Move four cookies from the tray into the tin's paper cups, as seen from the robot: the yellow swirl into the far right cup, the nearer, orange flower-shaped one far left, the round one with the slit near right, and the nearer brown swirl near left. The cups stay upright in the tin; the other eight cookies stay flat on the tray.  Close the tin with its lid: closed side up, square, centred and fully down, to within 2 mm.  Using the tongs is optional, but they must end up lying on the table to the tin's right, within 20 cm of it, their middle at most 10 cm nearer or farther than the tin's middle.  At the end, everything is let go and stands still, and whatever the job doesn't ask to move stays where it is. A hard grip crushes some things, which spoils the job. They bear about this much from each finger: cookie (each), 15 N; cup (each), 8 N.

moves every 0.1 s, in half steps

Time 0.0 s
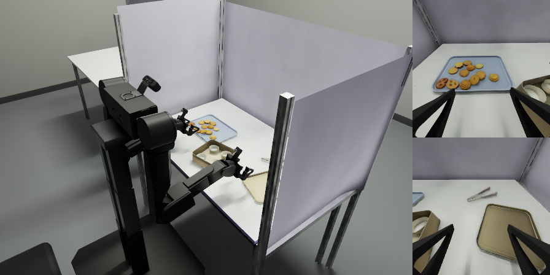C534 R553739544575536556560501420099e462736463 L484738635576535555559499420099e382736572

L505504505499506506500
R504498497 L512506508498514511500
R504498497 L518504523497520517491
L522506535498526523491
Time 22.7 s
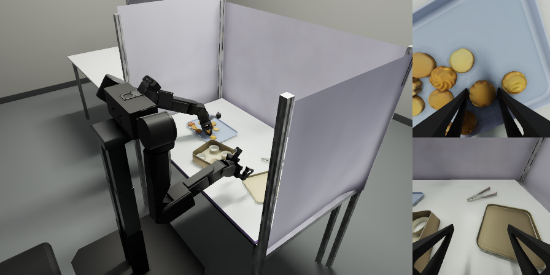C534 R553739544575536556560501420099e462736463 L506762653528596505520499402052e423684642

L498502500500500500495
L498502498500500500495
L498502498500500500495
L497502496
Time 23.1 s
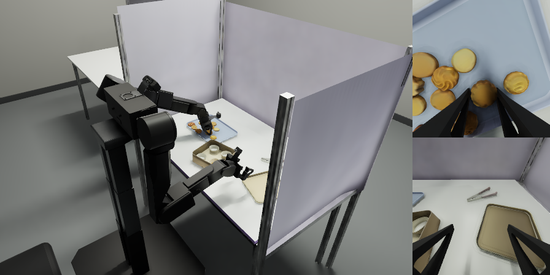C534 R553739544575536556560501420099e462736463 L506762653528596506521500402046e423684642

L497502496
L497502496
L498502498
L498502498500500502495
L498502498500500502495
L500502498500500500495
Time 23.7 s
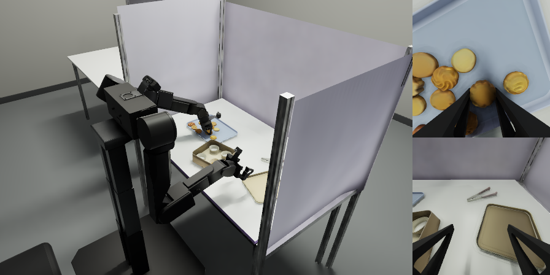C534 R553739544575536556560501420099e462736463 L506762653528596506521500402042e423684642

hold
hold
hold
L498492498
L498480498
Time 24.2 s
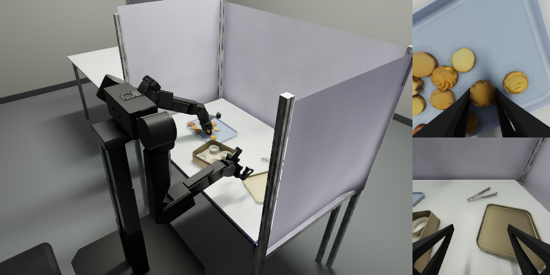C534 R553739544575536556560501420099e462736463 L506762652527596506520500402041e423683642

L503452491
L507426493
L516422477503500495500
L527422459505498493500
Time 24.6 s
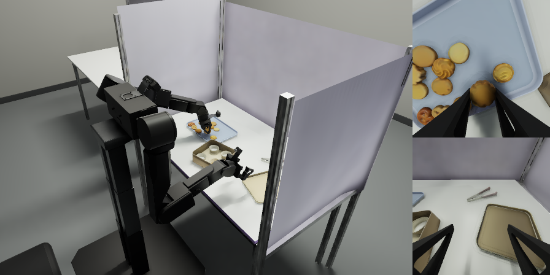C534 R553739544575536556560501420099e462736463 L505756647523597506522501403041e421682643

L531434446503500491500
L530448440503502491500
L528458438505500493500
L531462422503502493500e522518484
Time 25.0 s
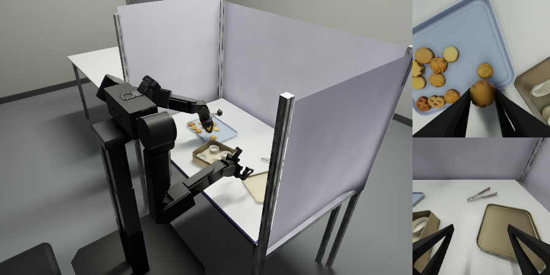C534 R553739544575536556560501420099e462736463 L507749637524597511525505403041e422682642

L529468434501504494500e520516486
L525474433499502494500
L522470441504496497500
L528466424
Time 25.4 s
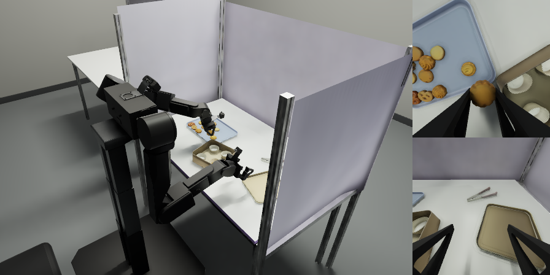C534 R553739544575536556560501420099e462736463 L509746625523597513527506404041e426685640

L527470434501504494500
L523472443503502493500
L518476450504498497500
L522476441e542486487
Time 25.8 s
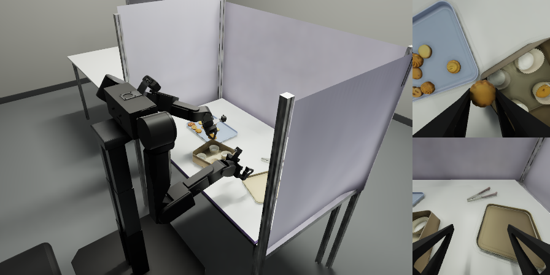C534 R553739544575536556560501420099e462736463 L511745613522596514528508404041e432687636

L524474449501502496500e541480491
L519472480503500495500
L520480488503500493500
L516494489
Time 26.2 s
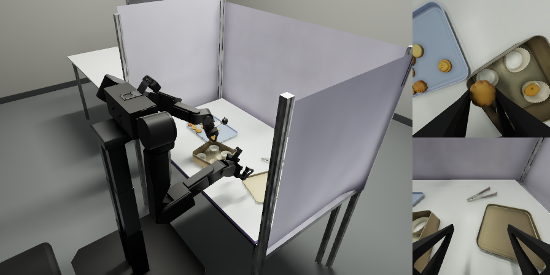C534 R553739544575536556560501420099e462736463 L513744608523596515528508404041e437686634

L515498483
L514498487e520486497
L509502492e518484499
L509498503
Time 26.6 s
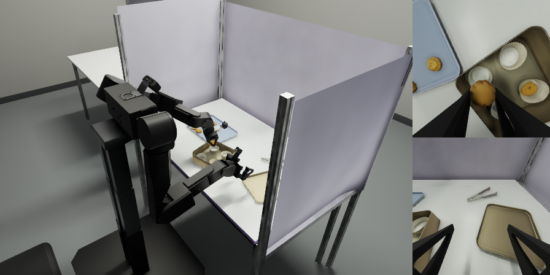C534 R553739544575536556560501420099e462736463 L512748604522597514527507404041e439686633

L520488509505500493500
L516494509
L514494510
L512490510
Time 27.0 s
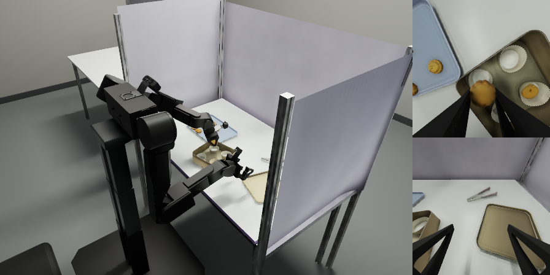C534 R553739544575536556560501420099e462736463 L513748604523596515527508404041e439686633

L512488508
L512488508
L512488508
L512488508
L509490507
L509492505
L507492505
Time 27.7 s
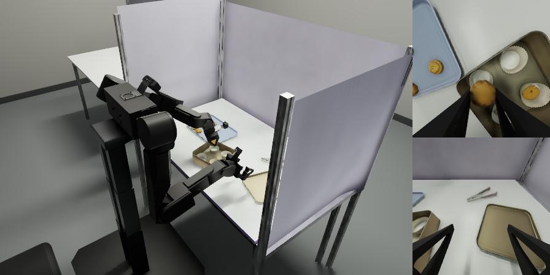C534 R553739544575536556560501420099e462736463 L514748605524596515528509404041e440686633

L507492503
L504494501
L502496502
hold
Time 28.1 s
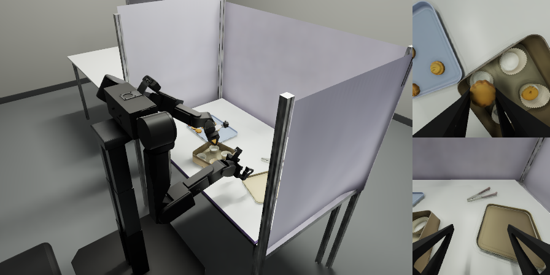C534 R553739544575536556560501420099e462736463 L514747605524596516528509404041e440686633

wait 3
L500506502
L502512502
L500516502
L500518500
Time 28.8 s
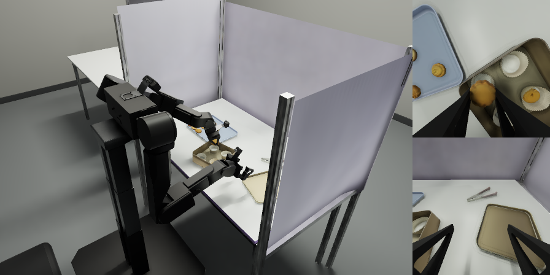C534 R553739544575536556560501420099e462736463 L516748606525595516528509404041e440686633

L498520500
L496524501
L493528497
L493528497
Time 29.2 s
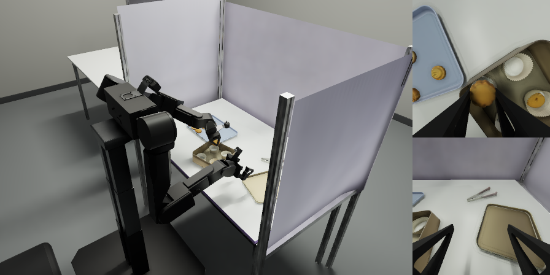C534 R553739544575536556560501420099e462736463 L516750607526595517528510404041e440687632

L495524497
L493524497
L493526497
L491526495
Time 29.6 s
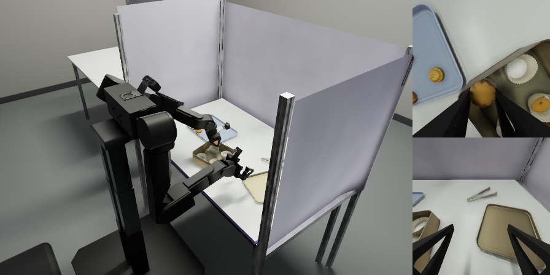C534 R553739544575536556560501420099e462736463 L517752608526595517528510404041e440688632

L491520493497498505500
L491514493
L492512491496500503506
L493512493496500503506
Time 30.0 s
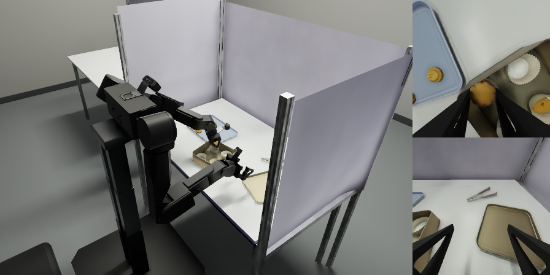C534 R553739544575536556560501420099e462736463 L517753608526595517528510404044e440688631

L493512493
L491512495
L493510495
L495506497
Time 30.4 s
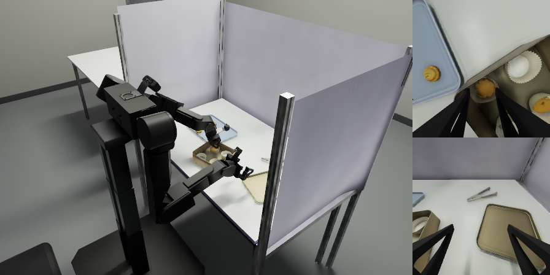C534 R553739544575536556560501420099e462736463 L516754607525596516528509404046e440689631

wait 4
L500496498
L499490496
L499466496
L501444496
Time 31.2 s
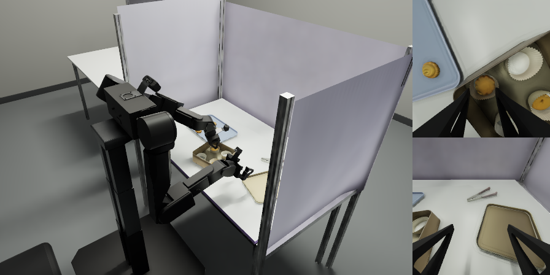C534 R553739544575536556560501420099e462736463 L515753606522596515529508405046e439688632

L501432508501512496500
L497434527501520494500
L475464557502526498500
L468486571500532498500
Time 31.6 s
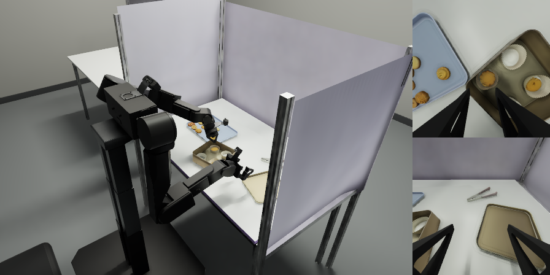C534 R553739544575536556560501420099e462736463 L513745610525596509511506401046e434682638

L464496575500532500500
L465498581502530500500
L470498584502530500500
L467502589502530502500
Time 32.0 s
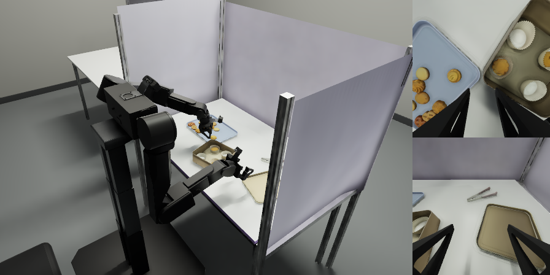C534 R553739544575536556560501420099e462736463 L507746621528596498482503402046e423675645

L463506592502530502507
L461508590502530502507
L461508590503528504500
L463508592503528504500e481478509
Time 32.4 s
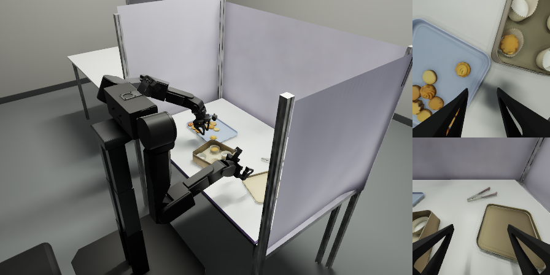C534 R553739544575536556560501420099e462736463 L500748632525596488455500411052e418669648

L465506593504530501500e491480508
L465506593502526500500
L478498573506512501500
L479498567507508503500
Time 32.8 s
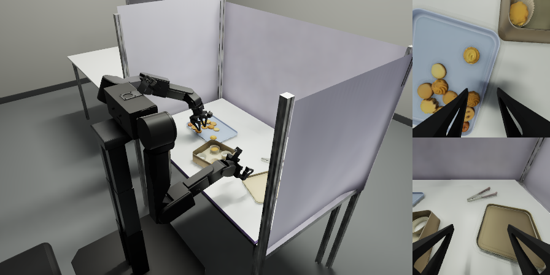C534 R553739544575536556560501420099e462736463 L495749644523596483439501421052e418667649

L474502549502520502500
L477504557503516504500
L489498542502508502500
L499502531504506501500
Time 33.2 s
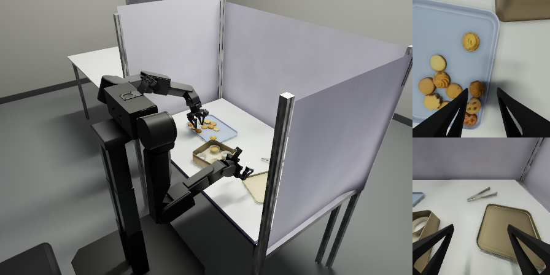C534 R553739544575536556560501420099e462736463 L491751652521596480431500428052e420665649

L496508521502510502500
L494506521502508502500
L494502523504506501500
L497500521502506500500
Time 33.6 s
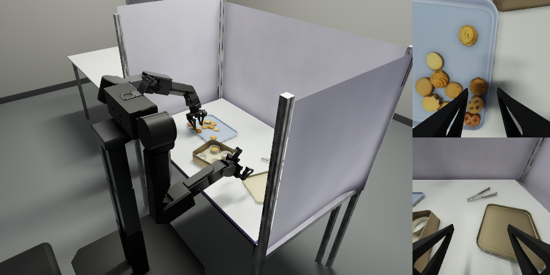C534 R553739544575536556560501420099e462736463 L489753655519596478427499432052e422665648

L500500514
L502502510
L501506508504504501500
L499508508504504501500
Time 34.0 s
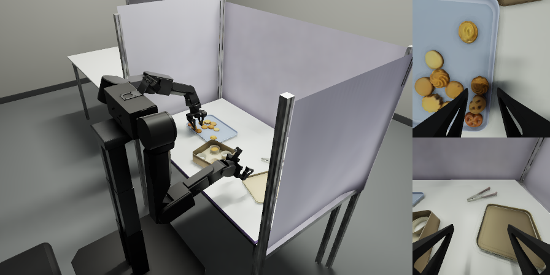C534 R553739544575536556560501420099e462736463 L489754656519596478426500433052e424665648

L501502504
L497500505
L497500507
L497500507
L497500507
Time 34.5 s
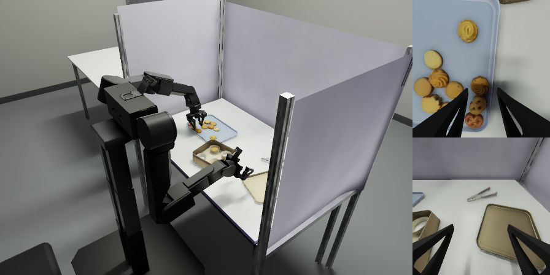C534 R553739544575536556560501420099e462736463 L489755656519596479425500433052e424665647

hold
L502496502
L502496502
hold
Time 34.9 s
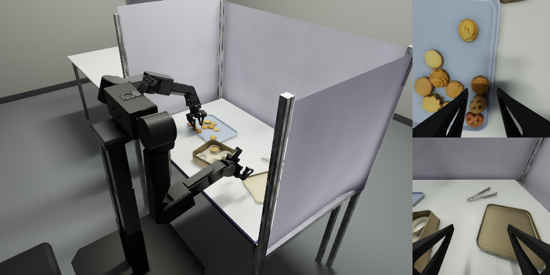C534 R553739544575536556560501420099e462736463 L489754656519596479425500433052e424665647

hold
hold
L502506500
L502512500
L502514500
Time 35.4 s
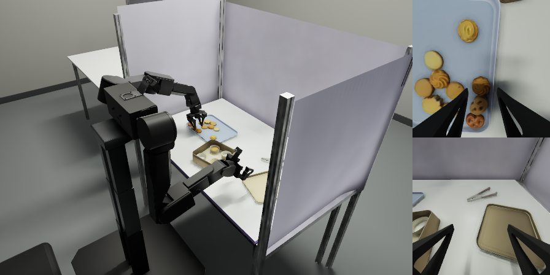C534 R553739544575536556560501420099e462736463 L490755656519596479425500434052e425665647

L496518501
L494520503
L494522501
L493526497
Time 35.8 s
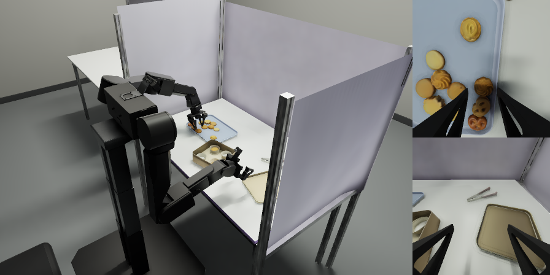C534 R553739544575536556560501420099e462736463 L491756657520596480425502434052e427666647

L491528495
L491528497
L492526499
L491528497
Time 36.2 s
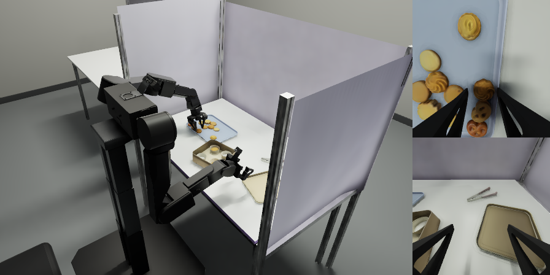C534 R553739544575536556560501420099e462736463 L491759657520596480425501434052e428667646

L491526497
L500500500500500500500
L500500500
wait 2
L495512495500500500495
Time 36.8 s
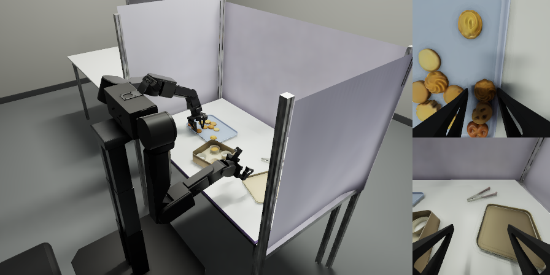C534 R553739544575536556560501420099e462736463 L491760658520596480425502434051e429667645

L491522493500500500495
L491518493498500500495
L486518492498500502495
L487518494498500502495
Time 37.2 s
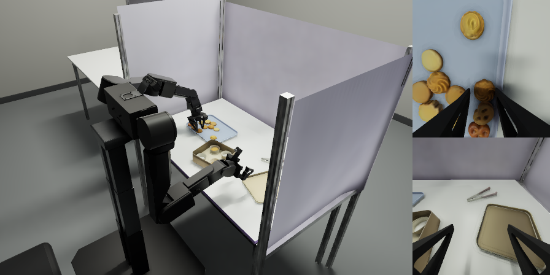C534 R553739544575536556560501420099e462736463 L492760658521596480425503434043e429667645

L486518492498500502495
L487518494499500504495
L486518492
L489516494
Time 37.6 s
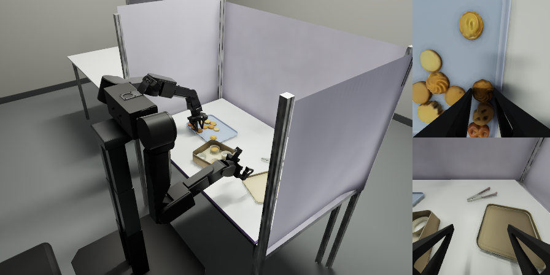C534 R553739544575536556560501420099e462736463 L492760658521596480425503434038e429667645

L489516494
L489516494
L489516494
L493508495
L495500495
L501474494
L507446491
L514434463
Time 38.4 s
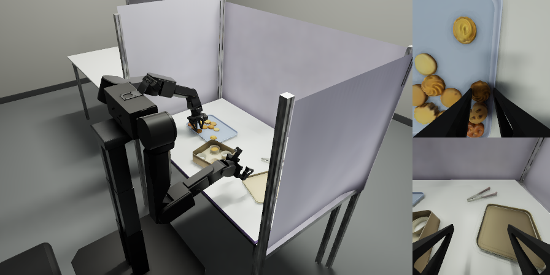C534 R553739544575536556560501420099e462736463 L491757654517596480425499434038e427667646

L517426448501500492500
L514450427497504494500
L512472415495506497500
L514480418e478516502
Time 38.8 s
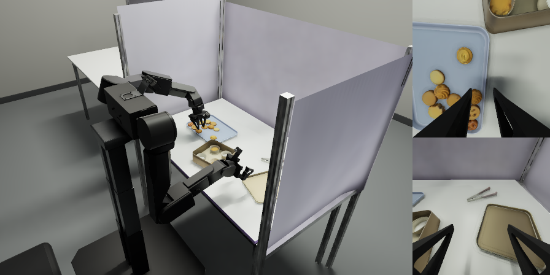C534 R553739544575536556560501420099e462736463 L494748642518596481425501434038e421665648

L504488438e478518502
L500490441495500497500
L504484438
L507480422
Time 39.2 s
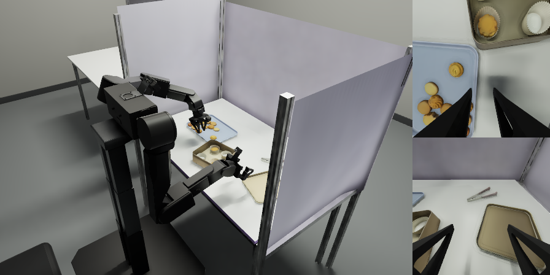C534 R553739544575536556560501420099e462736463 L495747631519596481426501433038e419667648

L503486437495506497500
L503486437496504499500
L509484434
L510482415495504497500
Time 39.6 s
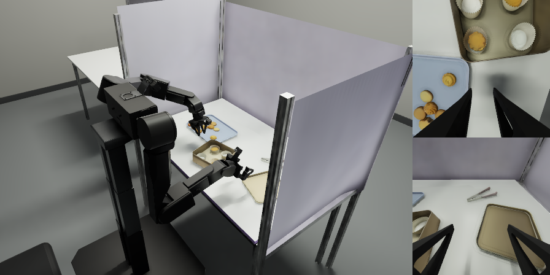C534 R553739544575536556560501420099e462736463 L496745620518597482427501432038e419669648

L508486430493506497500
L508486428495506497500
L510484431
L511482409494504499500
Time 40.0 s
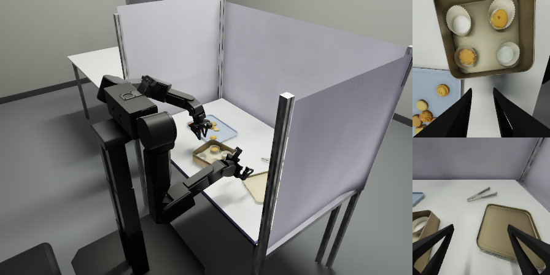C534 R553739544575536556560501420099e462736463 L497743608518597482427501432038e421672647

L510484427494506499500e514526487
L509486434495506497500e514528487
L508490440
L507490434
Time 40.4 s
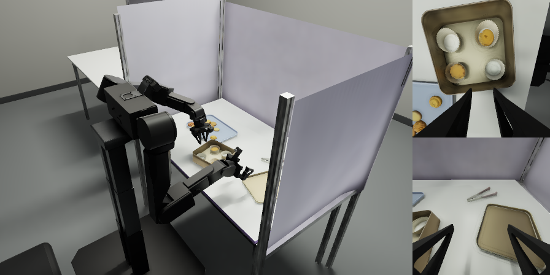C534 R553739544575536556560501420099e462736463 L498742596518596480426500433038e425676644

L508488442
L504492467
L504502477
L503510479
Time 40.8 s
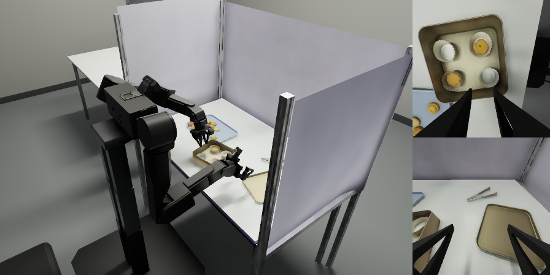C534 R553739544575536556560501420099e462736463 L499742590519596479425500433038e427678643

L502514475
L502510477
L501508484
L500512490
